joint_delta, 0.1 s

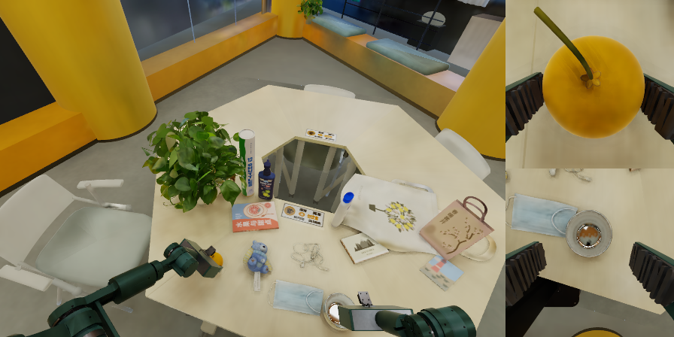R joints -126 99 91 -129 -10 74 9, 241 -301 202, 32 -1 -95, 0 -100 1, 80. L joints 58 102 -65 -24 -7 35 3, 453 166 37, 27 -25 -93, -67 -74 0, 80. Torso joints 177. Base. Camera 61 0 1003, 69 0 -73, 0 -100 0

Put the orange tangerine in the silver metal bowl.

L500500500500500500500493 B500500500
